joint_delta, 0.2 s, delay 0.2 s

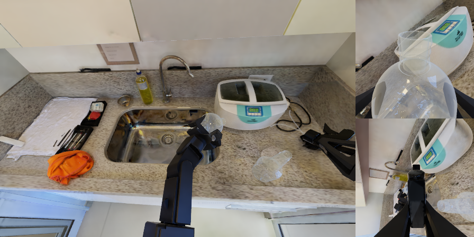R joints -35 3 33 -120 -76 -76 21, 491 -5 274, 83 45 -33, -9 -47 -88, 18. L joints 35 -28 -20 62 -6 -27 15, 638 240 148, 84 -54 -7, -48 -67 -57, 84. Camera 315 324 596, 62 9 -78, 6 -100 -7

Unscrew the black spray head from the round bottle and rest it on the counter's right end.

R573489402474501540460482 L465524532541562486426462
